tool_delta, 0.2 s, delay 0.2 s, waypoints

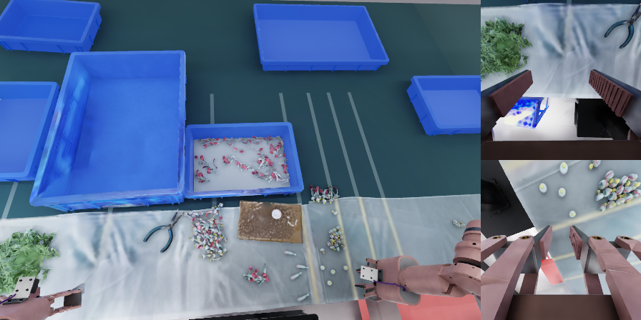R 365 704 1, 1 100 1, 28 -1 96, 28. L -347 626 -21, -5 96 27, 100 3 8, 81. Camera 755, 6 90 43, 100 -6 0

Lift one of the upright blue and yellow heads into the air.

R553475494500500500499 L500500500500500500500
